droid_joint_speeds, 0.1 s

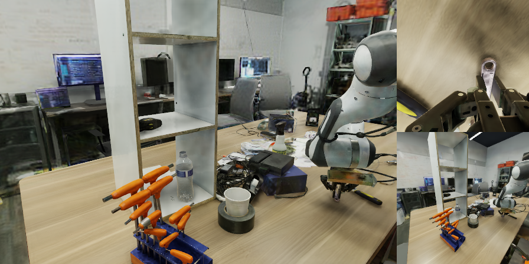R joints -33 48 -13 -106 13 166 3, 460 -511 16, 10 -24 -97, 83 55 -5, 16. Camera 90 445 543, 78 -56 -29, -59 -81 0

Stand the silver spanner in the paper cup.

[0.01, -0.06, -0.01, -0.03, -0.01, -0.02, 0.01, 1.00]
